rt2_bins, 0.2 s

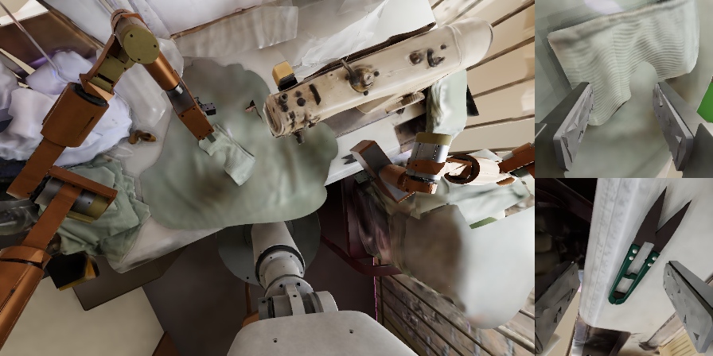R 272 -268 56, 14 -19 -97, 81 59 0, 46. L 385 182 66, -49 -27 -83, -73 -40 56, 32. Camera 276 73 680, -4 -7 -100, -6 -100 8

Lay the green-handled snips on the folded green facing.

0 128 128 128 128 128 128 116 131 131 137 128 128 128 148
